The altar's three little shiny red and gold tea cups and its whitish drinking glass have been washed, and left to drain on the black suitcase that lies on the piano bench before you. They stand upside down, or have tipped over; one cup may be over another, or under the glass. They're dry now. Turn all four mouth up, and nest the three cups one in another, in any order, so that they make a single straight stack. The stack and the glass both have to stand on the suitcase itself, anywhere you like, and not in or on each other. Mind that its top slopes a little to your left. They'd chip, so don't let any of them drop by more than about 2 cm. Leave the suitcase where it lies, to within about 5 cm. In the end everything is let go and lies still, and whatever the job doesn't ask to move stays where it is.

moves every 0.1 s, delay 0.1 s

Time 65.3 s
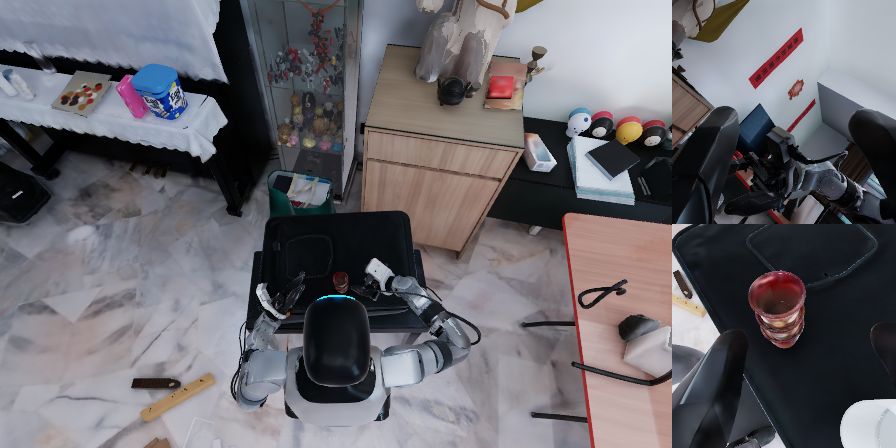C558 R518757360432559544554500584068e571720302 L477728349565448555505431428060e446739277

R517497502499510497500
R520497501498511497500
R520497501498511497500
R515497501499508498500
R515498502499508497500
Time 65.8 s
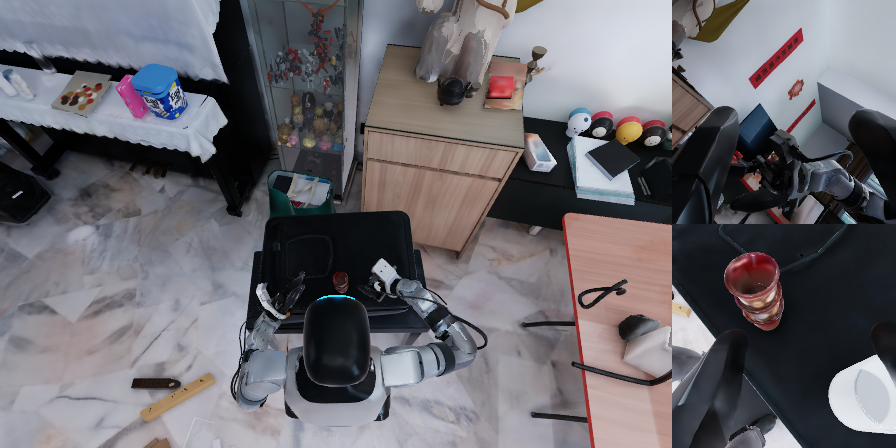C558 R524757359441563550565499576068e574718299 L477728349565448555505431428060e446739277

R517499502498509497500
R520500501498511496500
R519500500498510497500
R516499501499509497500
R515499501499508497500
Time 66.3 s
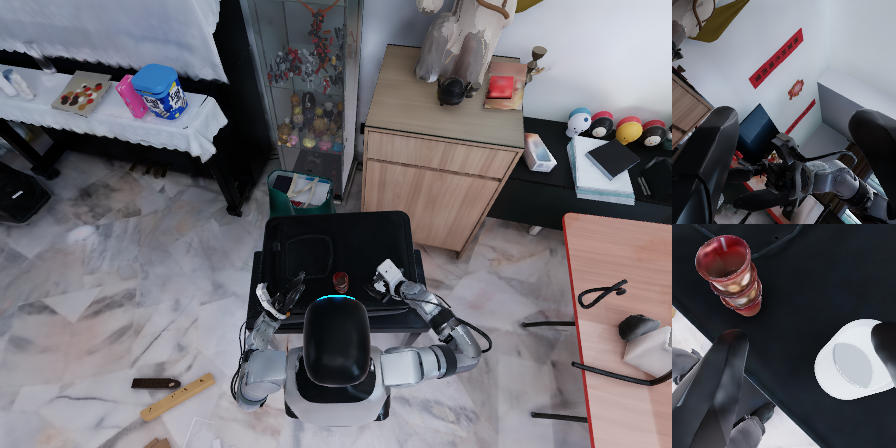C558 R530758359450567555573499568068e575717296 L477728349565448555505431428060e446739277

R514499501499507497500
R515500501499507497500
R514500501499507498500
R513500501499506498500
R512500501499506498500
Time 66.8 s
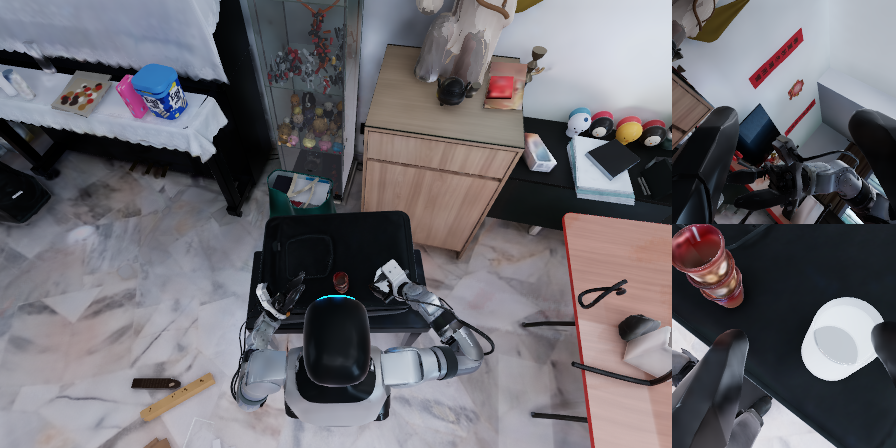C558 R534758359457570557578498562068e576716295 L477728349565448555505431428060e446739277

R512500501500506498500
R511500501500505498500
R511499501500505498500
R509499502500504498500
R509500501500504498500
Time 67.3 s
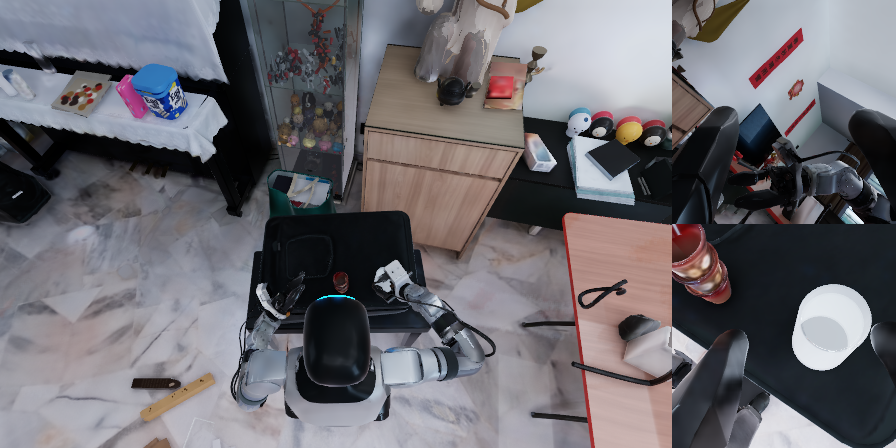C558 R536759358461571559581497558068e576716294 L477728349565448555505431428060e446739277

R509501501500504498500
R510501501500504498500
R510501501499504498500
R510502501499504498500
R511502501499505498500e499503497
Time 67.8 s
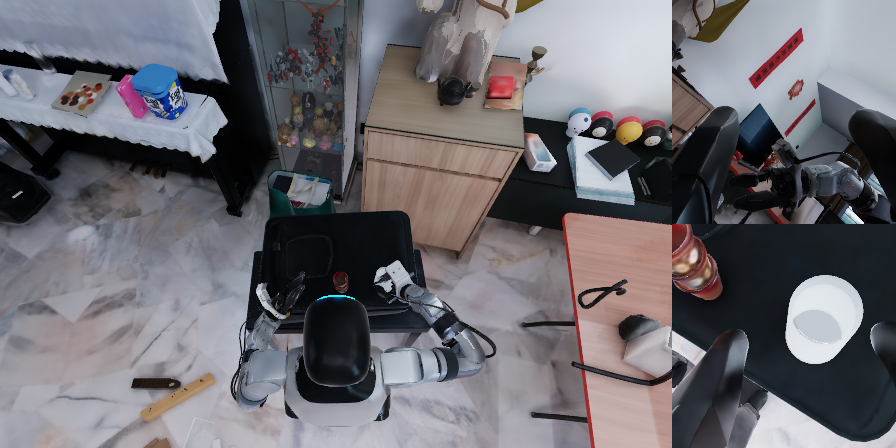C558 R538760358465573559583496555068e576716294 L477728349565448555505431428060e446739277

R511502502500505498500
R511501502500504498500
R509499502501503498500
R507500502
R507500502
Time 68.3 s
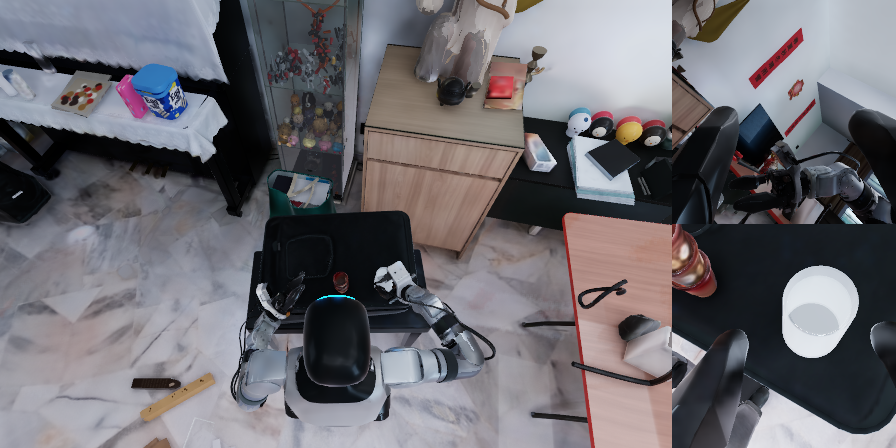C558 R540760358467573559585496552068e576717293 L477728349565448555505431428060e446739277

R506499502
R505499502
R505499502
R504500501
R503500501
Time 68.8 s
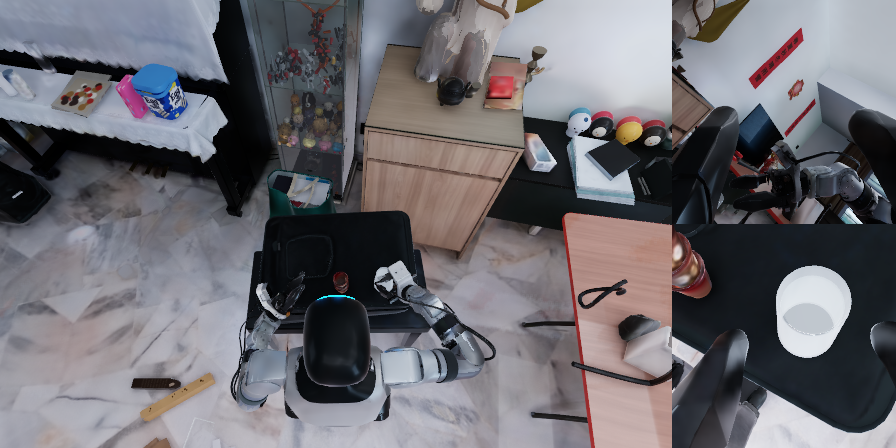C558 R540760358468573560586495551068e576717293 L477728349565448555505431428060e446739277

hold
hold
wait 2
R499504504
R498507507
R496509508
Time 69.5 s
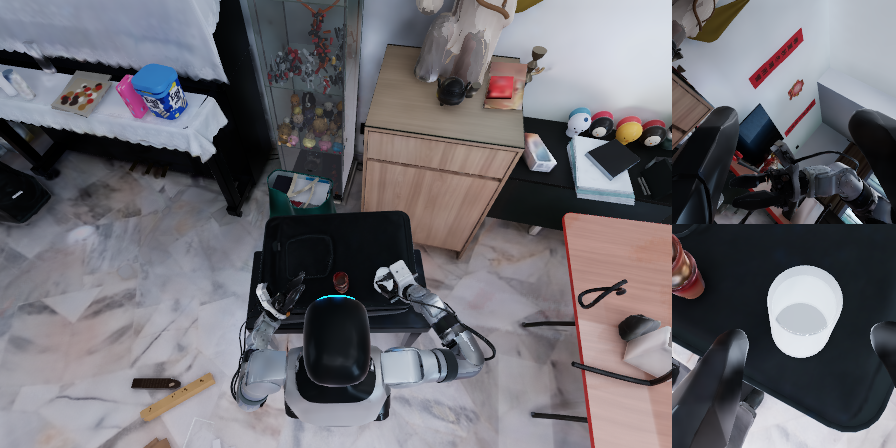C558 R541761360470573561586494550068e575718294 L477728349565448555505431428060e446739277

R495511506
R495510506
R496510505
R496509505
R496508505
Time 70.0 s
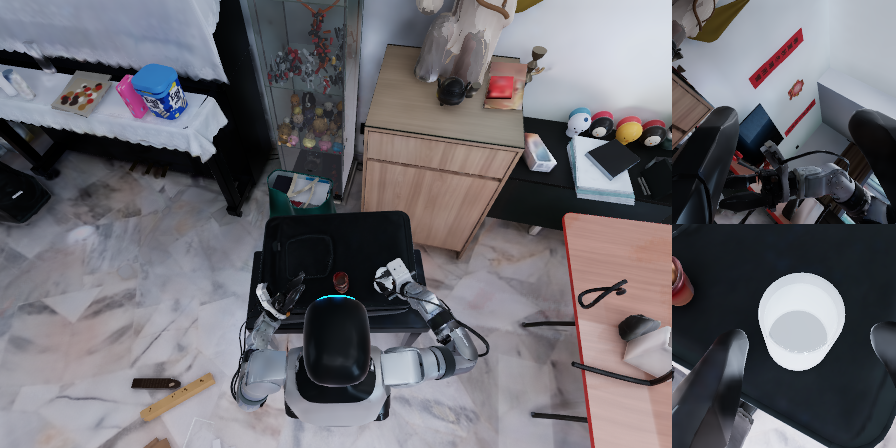C558 R541765363470573561586494550068e573720296 L477728349565448555505431428060e446739277

R495506504
R495506504
R495505503
R495504503
R495504503
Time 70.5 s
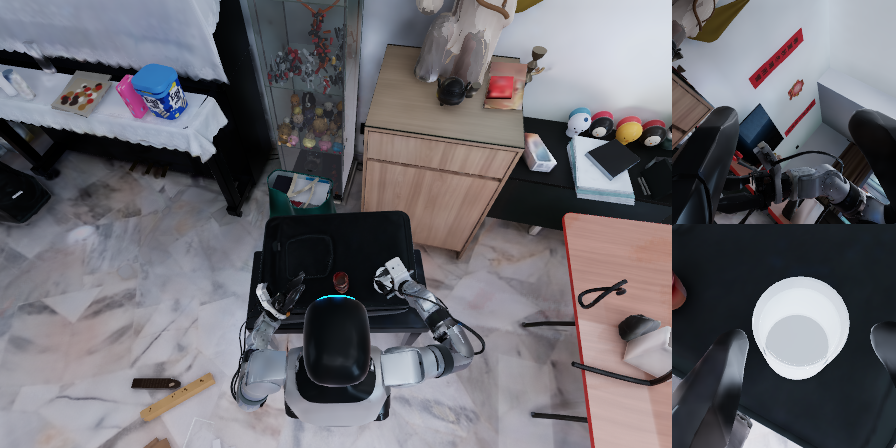C558 R540767365470573561586494550068e572722298 L477728349565448555505431428060e446739277

R494504503
R495505503
R495505503
R495505503
R494504503
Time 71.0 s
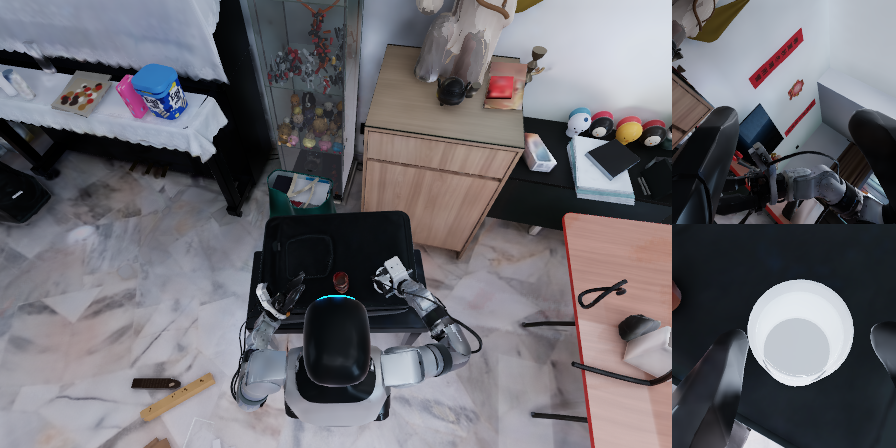C558 R539769366470573561587494550068e571723299 L477728349565448555505431428060e446739277

R494504503
R494504503
R494504503
R494502502
R495501501
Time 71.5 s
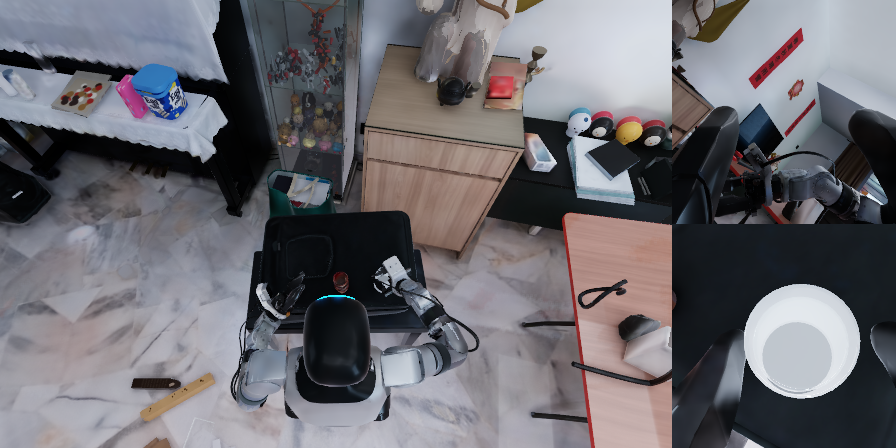C558 R539770368470574561587494550068e570724300 L477728349565448555505431428060e446739277

R495500500
R495500500
R495500500
R495500500
R497500500
R498499500
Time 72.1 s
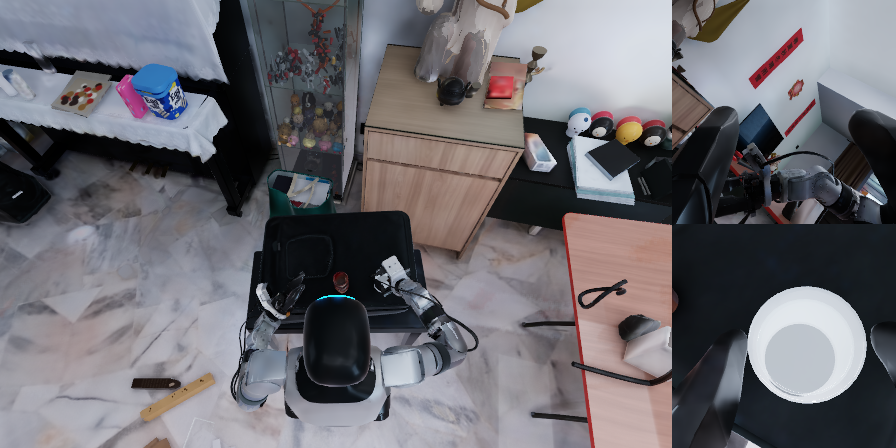C558 R538770367470573561586494550068e569724301 L477728349565448555505431428060e446739277

hold
hold
hold
R499500500500500501476 L500500500500500500509
R499500500500500501476 L500500500500500500509
R500500500500500501486 L500500500500500500506
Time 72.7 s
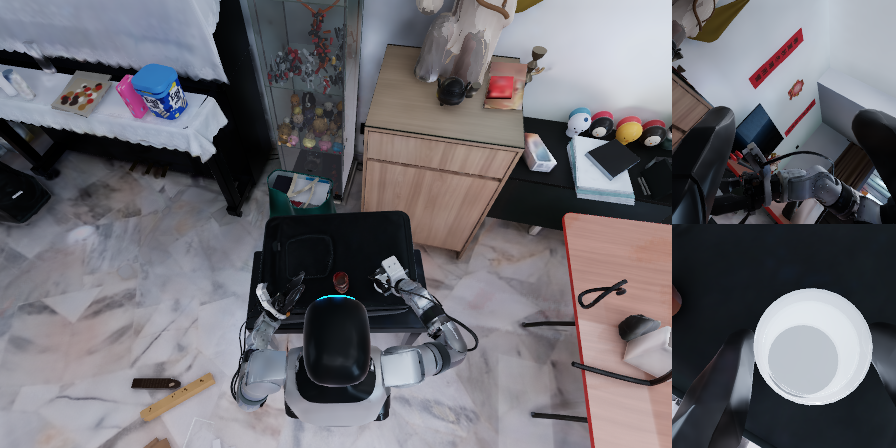C558 R537770367469573560586495551056e569724301 L477728349565448555505431428068e446739278

R500500500500501500489
R501500500500501500489
R501500500500500500489
R500494500 L501501501499501500500
R500488500 L501502502498502500500
R500484500 L502503502497502500500
R497480502502500503490 L502504503496502499500
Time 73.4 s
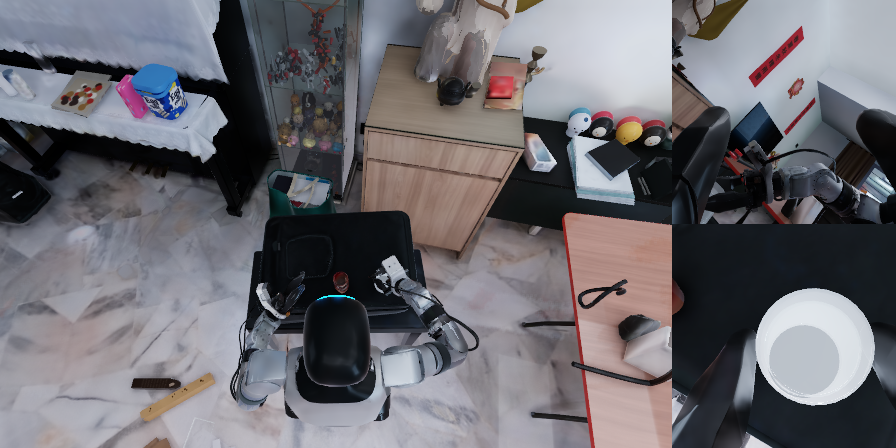C558 R538768367469574560586495551056e570723301 L478729349566449555505430429069e445739278

R495480502502500505490 L503503503495502499500
R493479502503500507490 L503504503495503499500
R494481501502501507490 L503503503495503499500
R496486501502501505490 L502502503497502498500
R495486501502500508490 L502503503496502498500
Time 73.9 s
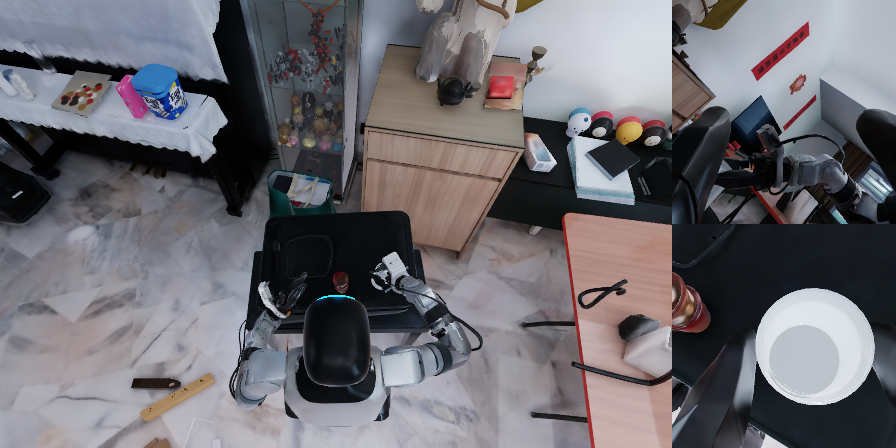C558 R535761367463570561586501551056e571722300 L479731350568452556502425433069e445739279

R492486500503500511490 L503503503495502498500
R490483501504500514490 L504504504494503498500
R490484502504500511490 L503503503495503499500
R489484502504500512490 L503503504495503499500
R487483501504500514490 L503504504495503499500
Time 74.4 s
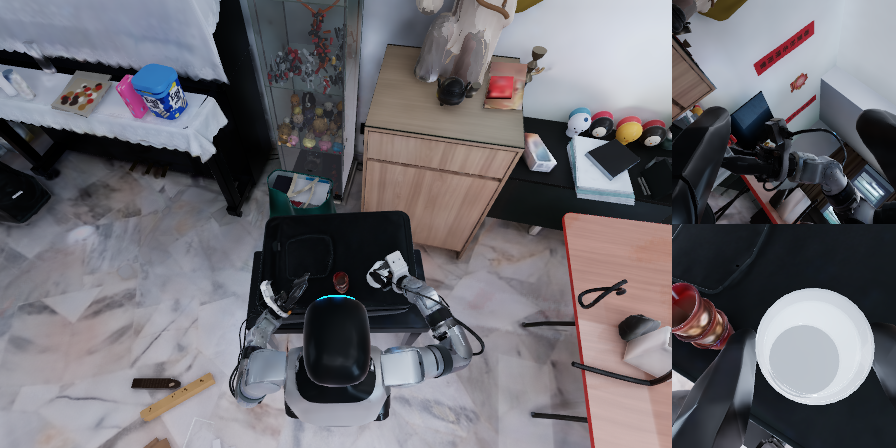C558 R533757367455563563586511550056e572722298 L480732351569455557499421438069e445739280

R486482500504500516490 L504504504494503498500
R489485501504500512490 L503504503495502499500
R489485501504500513490 L503503503495502499500
R488484501504499515490 L503504504495503498500
R486483500504499517490 L504504504494504498500
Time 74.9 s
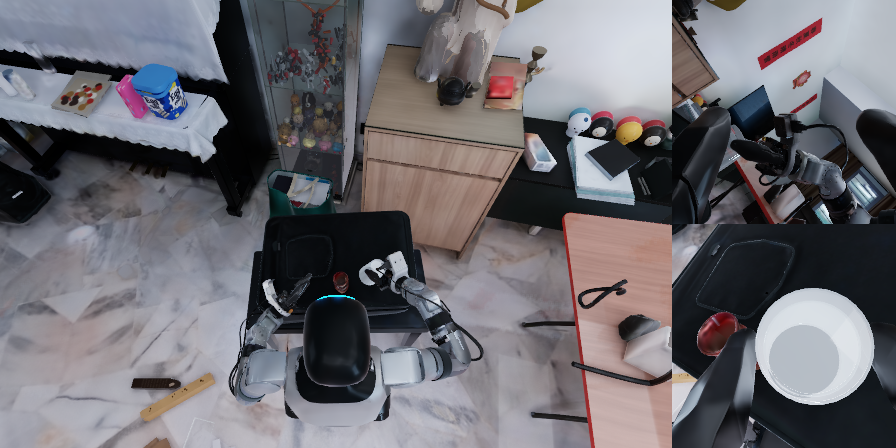C558 R527752366443550565582527551056e570725295 L481734352571459557496417445069e444739281

R487483501505500517490 L504506505493504498500
R486484500505500518490 L504505505493504498500
R487485500504500517490 L504505504493503498500
R487485500504500517490 L504505504493503499500
R486486500504500518490 L504505505493504499500
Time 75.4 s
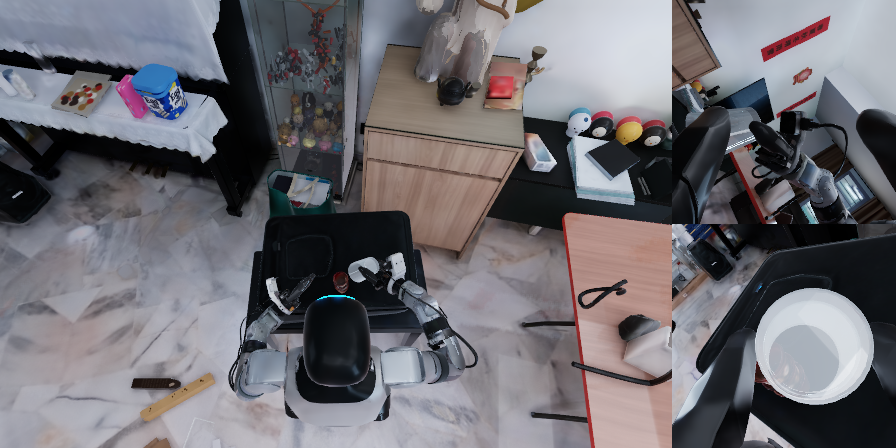C558 R522747366434534567574542552056e568729293 L483737354573463558492412453069e444739283

R488488500504500517490 L504504505494503498500
R488488500504500518490 L504505504493503498500
R487489499505500518490 L504505505493503498500
R488490499504500516490 L504504504494504498500
R488492498504500515490 L503504504494503498500
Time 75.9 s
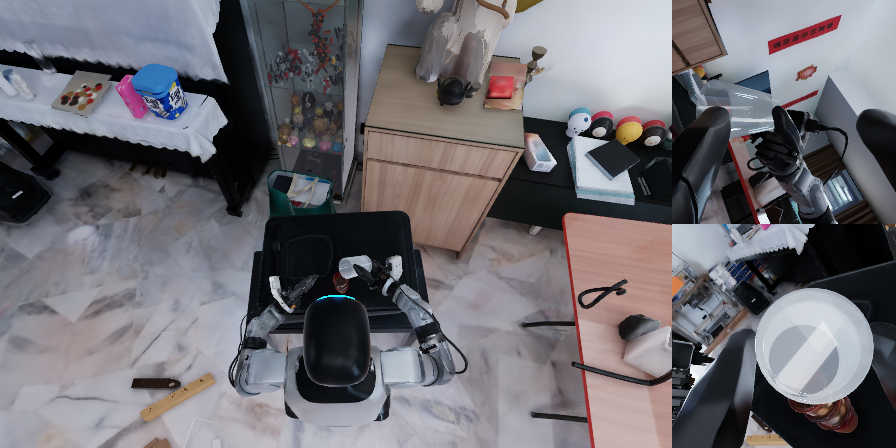C558 R516743366429511569561558554056e563734291 L485740356575468557489408463069e444739286

R487494498503499515490 L504505504493503498500
R486494497503499516490 L504504505494503498500
R490496497503499511490 L503502503496502498500
R490496497503498511490 L502502503496502498500
R489496497503498511490 L502501503496502498500
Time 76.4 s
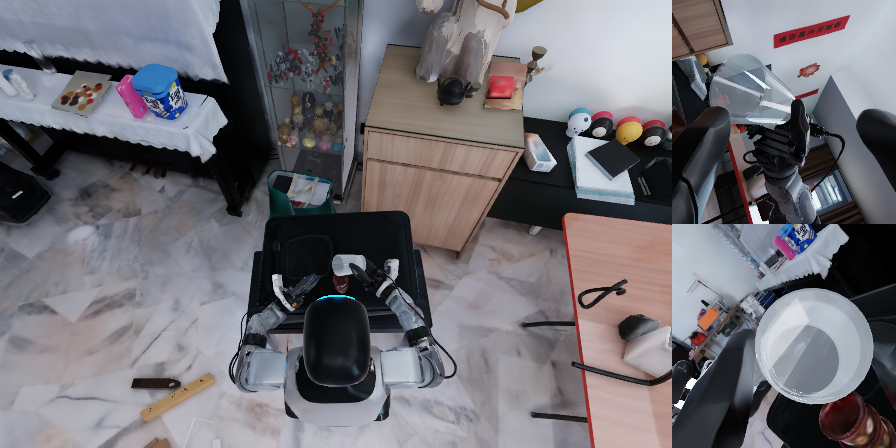C558 R512741366428495570550566556056e557738290 L486742357577471557486405470069e444738288

R488497497502498512490 L503502504495503499500
R489495497503499511490 L503502504496502499500
R490496497502499509490 L502501503497502499500
R490496497502498508490 L501500503497501498500
R490497497502498508490 L502500503497502498500
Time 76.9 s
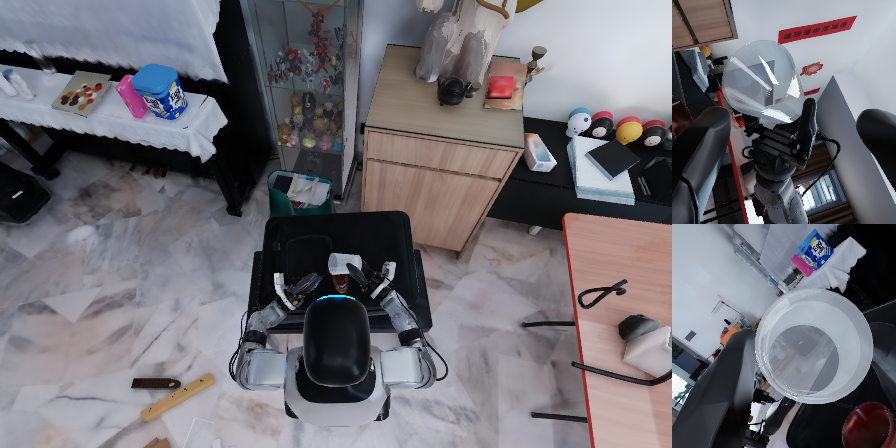C558 R509740366430484570541570558056e553740290 L487744358579474556485404477069e444738290

R489497497502498509490 L502500503497501498500
R489496497503498509490 L502500503497502498500
R489496497503498509490 L502500503497501498500
R489496497502498509490 L502500503497502499500
R490496497502498508490 L502500503
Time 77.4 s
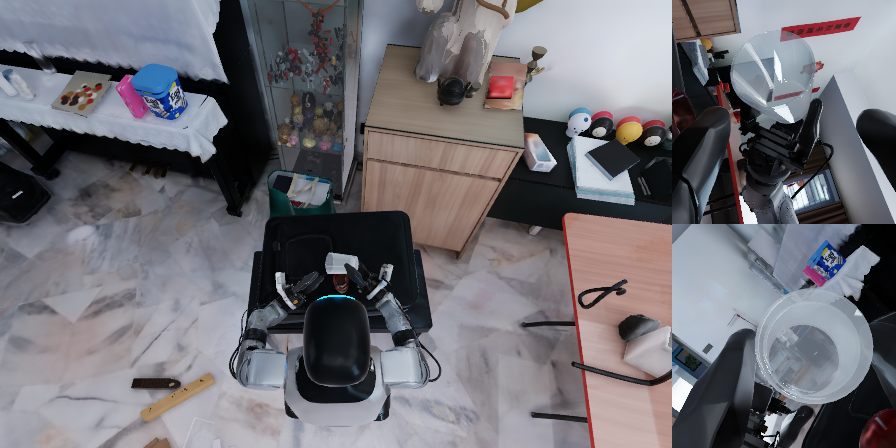C558 R507741366432475569534574559056e549741291 L488745358580476556484403481069e444738291

R490496496502498507490 L502499503498501498500
R490498496502497507490 L502499503498501498500
R489498496503497508490 L502499503498501498500
R489500497502498508490 L503499503498501498500
R491498497502498506490 L502498503
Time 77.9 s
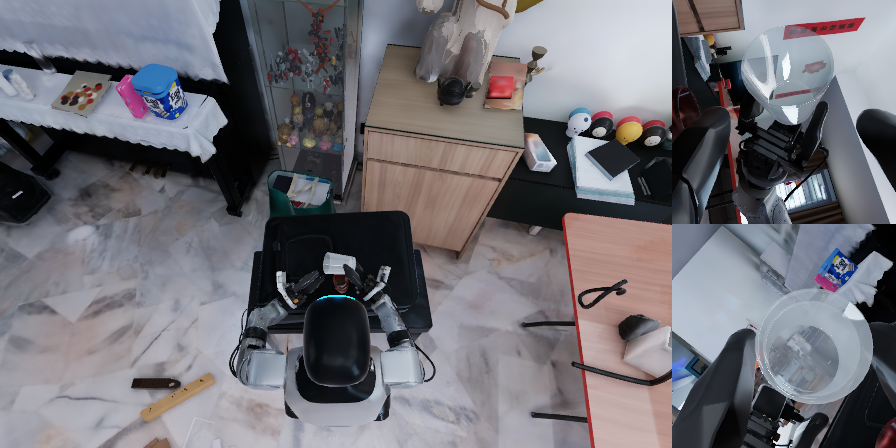C558 R505741365435468569527575560056e546742291 L488746359580478555484403485069e444738293

R492497497501497503490 L502497502
R493496497501497502490 L501497502
R493496497501497502490 L501496502
R492496496501497502490 L501496502
R492496496501497502490 L501497501
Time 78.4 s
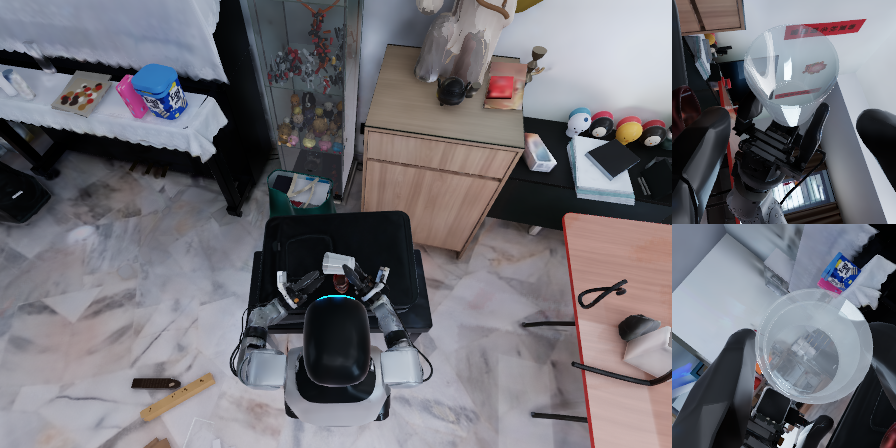C558 R504741365435467569526576560056e545743291 L489746359580477555483403485069e444738293

R494496497
R496497498
R498498499
hold
hold
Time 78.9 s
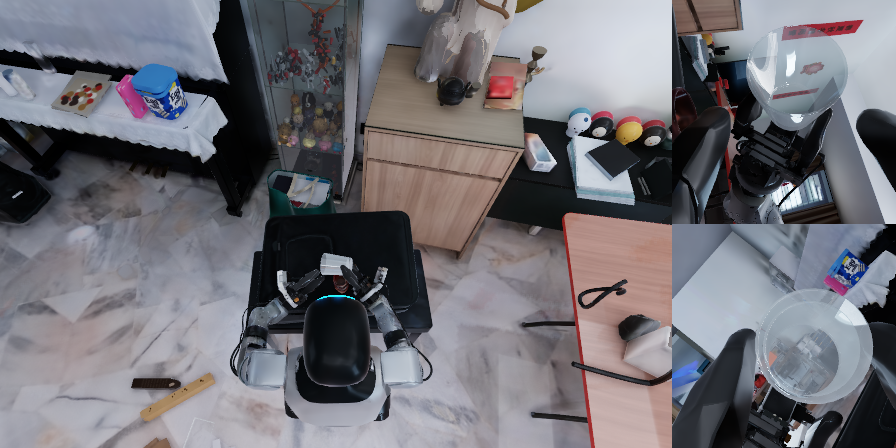C558 R503740364434466567524575561056e545743292 L489745359580477555482403485069e445738294

hold
L507496505
L515493510
L512495508
L511496507499500500500
L511496507
L513495508
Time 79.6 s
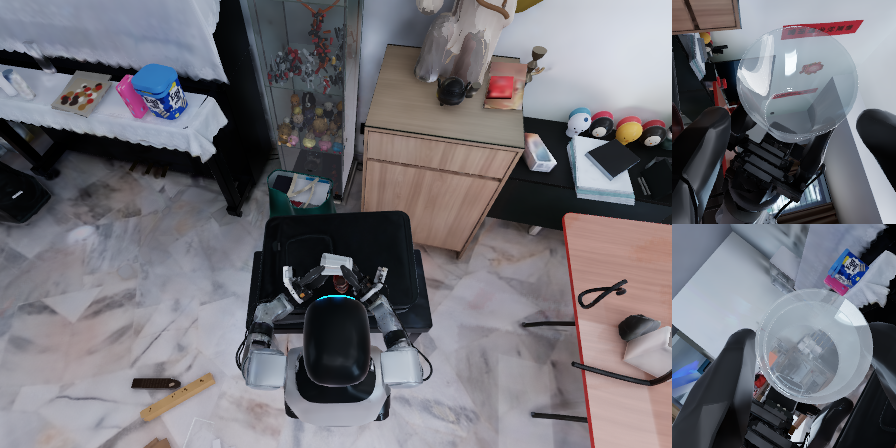C558 R503740364434466567523575561056e545743292 L495743363580476554481403486069e447738296

L508498506
L506499505
L506499505
L506499505
L506499504
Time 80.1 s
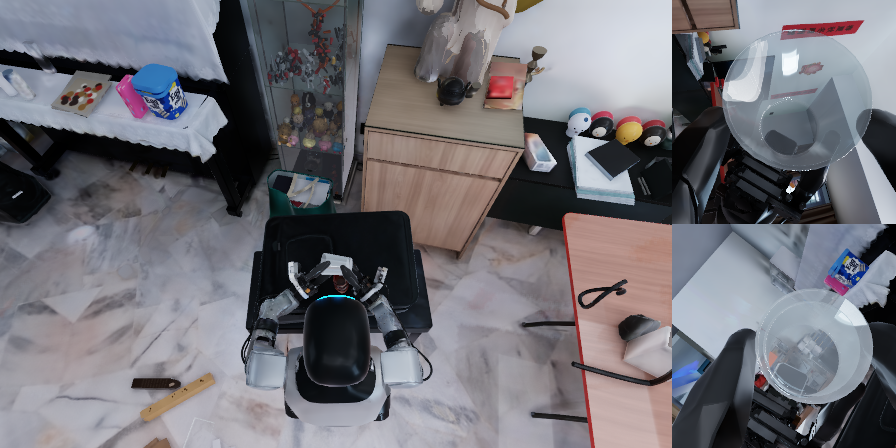C558 R503740364434466567523575561056e545743292 L498742365580476555481403486069e450738298

L504500503e508502501
L505499503
L503500504
L504501503
L503501502
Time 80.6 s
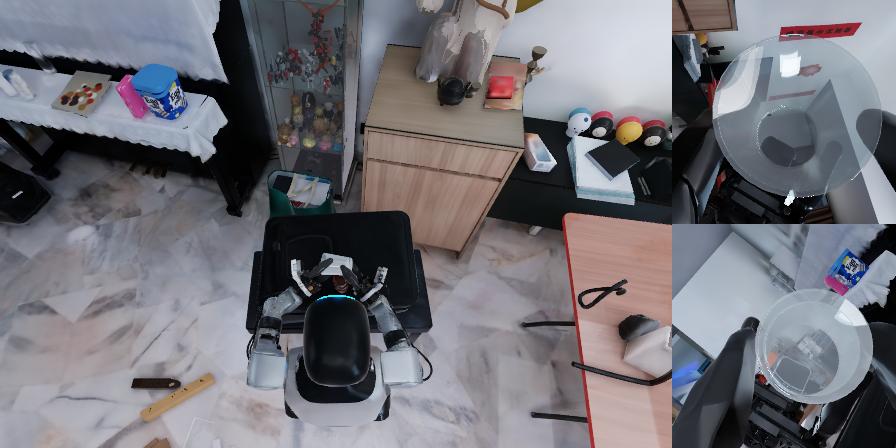C558 R503740364434466567523575561056e545743292 L500741367580476555480403486069e452739299

L502502501
hold
hold
hold
hold
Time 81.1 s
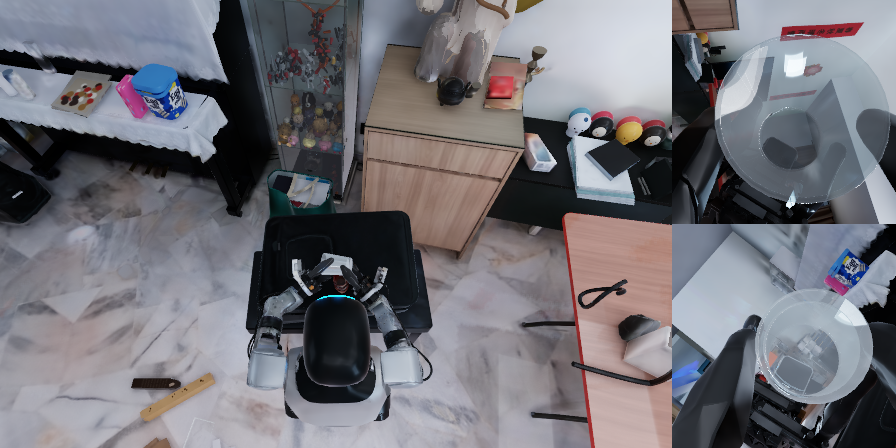C558 R503740364434466567523575561056e545743292 L500741367580476555480403487069e452739299

L500500500501500501482
L500500500500500501482
L500500500500500500488
L500500500500500500488
L500500500500500500488
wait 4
R499500500500500500514
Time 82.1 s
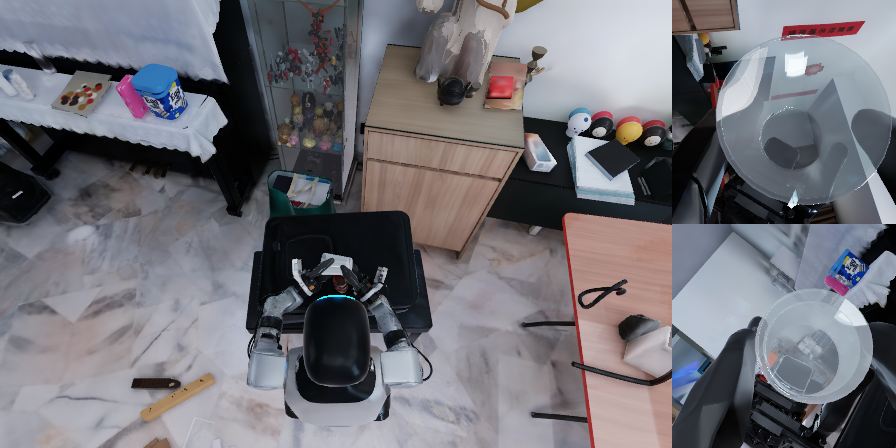C558 R503740364434466567523575561056e545743292 L500741367580477555481403486063e452739299

R500500500500500500514
R500500500500500500510
R500502500 L500498500
R500502500 L500498500
R500502500 L500498500
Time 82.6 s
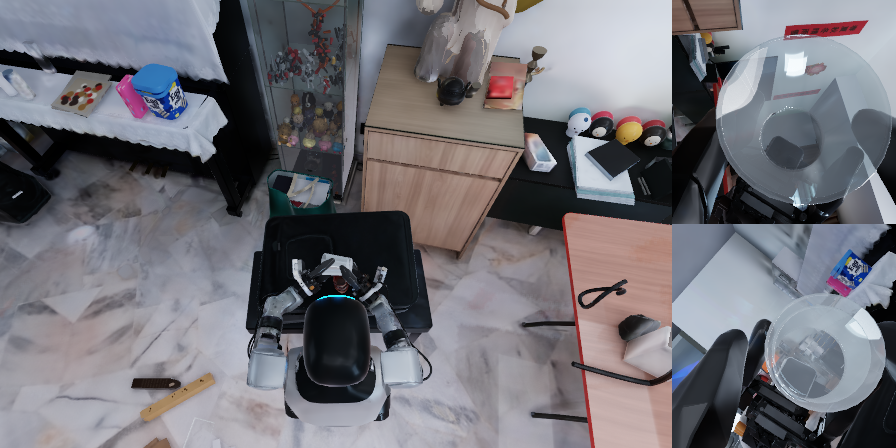C558 R503740364434465567523575562068e545743292 L500742367581478555482403487063e452739299

R500502500
R504504496 L498498502
R508506492 L496497504
R511507489 L494496506
R508503492 L494496505
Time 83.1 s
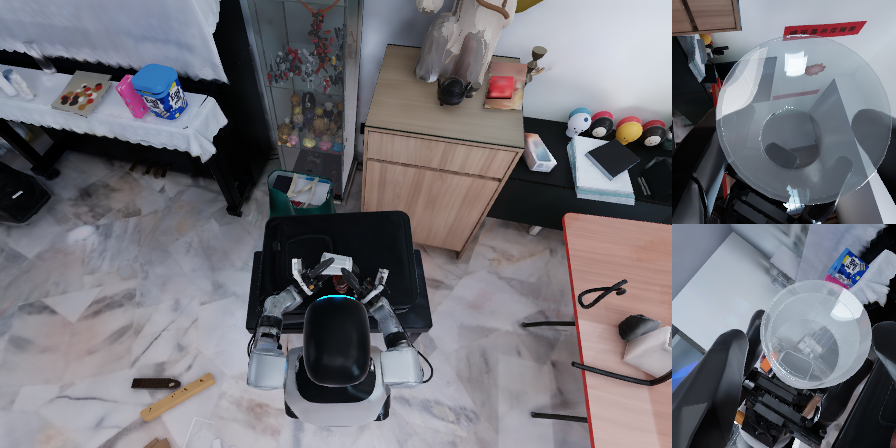C558 R505742362434466567523576561068e546743290 L499741368580477555482403486063e452739300

R509502492 L496497503500500501490
R510503491 L496497502
R512505489 L496497502501500502490
R512505489 L496496502502500502490
R509503492 L498496502
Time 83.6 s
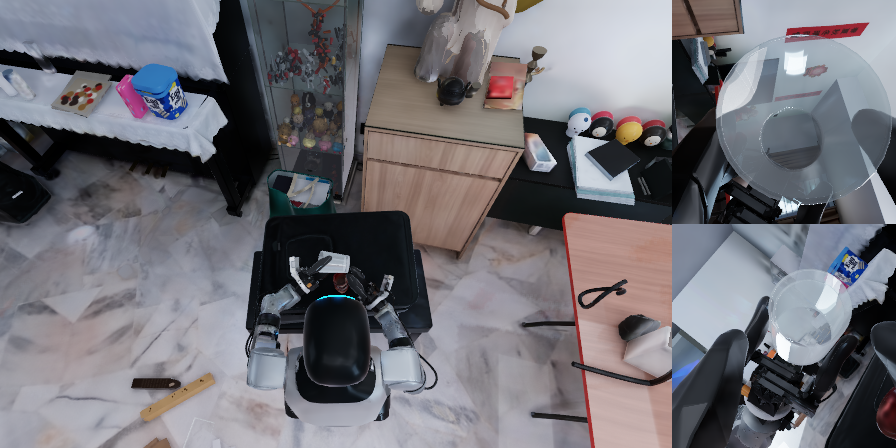C558 R508743359434466567523576561068e548742287 L498741369580479555483402487063e451738301

R508500496 L495500501504501509490
R508499498 L491504501506501516490
R510500499 L489507500507502521490
R510501499 L490509499507502522490
R510501499 L489510499507502523490
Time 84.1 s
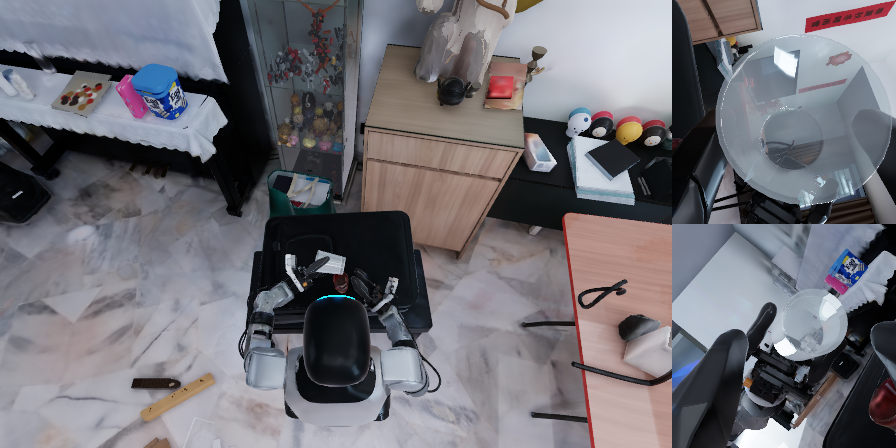C558 R511743357434465567523575562068e549742286 L495743369584490553500402481063e447736301

R510502499 L488510499508502524490
R511502499 L487511499507502524490
R511502499 L487512500507501523490
R511502499 L487512500507501523490
R511502499 L486513501508501523490
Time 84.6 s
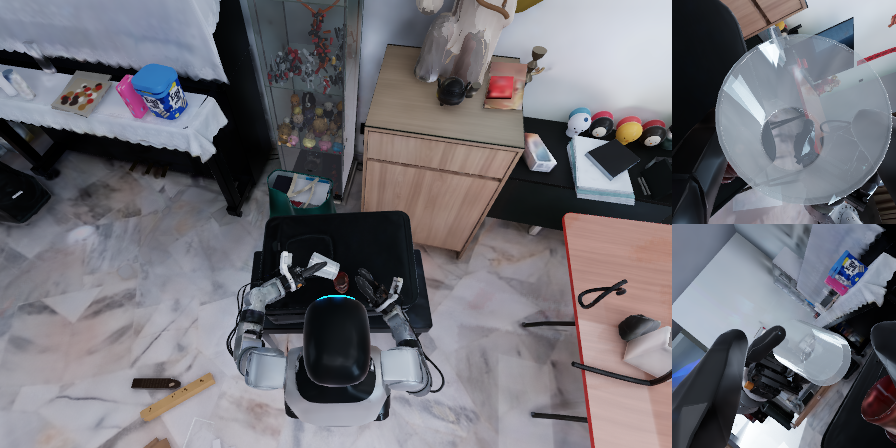C558 R514743357434465566523575562068e551741286 L490747368585515551532410472063e442734301

R508502500 L489509501505500516490
R508502500 L489509502505500515490
R509502500 L487510502506500517490
R509502499 L487510503505500516490
R509502500 L487509503506499516490
